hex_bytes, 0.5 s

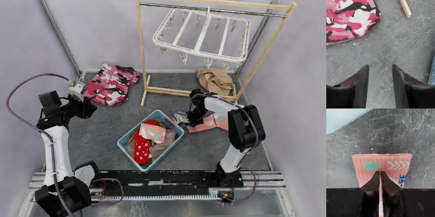R 184 848 479, -30 95 -5, -30 -5 95, 2. L -316 654 467, 38 43 82, 91 -1 -42, 32. Camera 891, 2 82 57, 100 -2 0

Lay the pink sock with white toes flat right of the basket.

80B7ED8108097F77EEFFF800800800800800800A2C
